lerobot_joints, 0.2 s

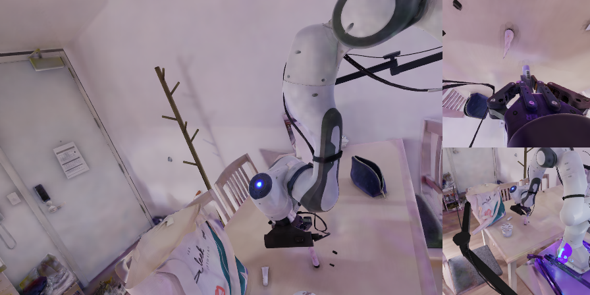R joints -4 32 -1 -123 -61 144 133, 547 -112 75, 6 -51 -86, 99 13 -2, 23. Camera 272 528 624, 55 -80 -23, -81 -46 -36
{"j1.pos": -3.5, "j2.pos": 31.8, "j3.pos": -0.5, "j4.pos": -122.7, "j5.pos": -61.4, "j6.pos": 144.3, "j7.pos": 133.1, "grip.pos": 26}

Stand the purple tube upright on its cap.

{"j1.pos": 0.7, "j2.pos": 33.0, "j3.pos": -2.9, "j4.pos": -123.8, "j5.pos": -65.7, "j6.pos": 140.8, "j7.pos": 142.7, "grip.pos": 0}
